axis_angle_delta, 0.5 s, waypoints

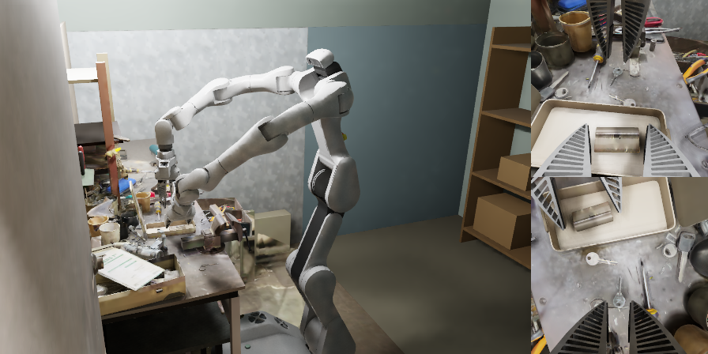R 458 -180 57, 1 4 -100, 96 -27 0, 28. L 453 -34 33, 1 -70 -72, -100 -2 0, 75. Base. Camera 738 1708 863, -33 -88 -34, -93 35 0

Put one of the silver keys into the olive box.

right position: 0.0 0.0 0.0; rotation: -0.72 0.24 -0.65 0.3; gripper: 3.0
left position: -1.1 0.7 5.8; rotation: 0.11 0.06 0.99 0.8; gripper: 7.6
base: 0.0 0.0 0.0
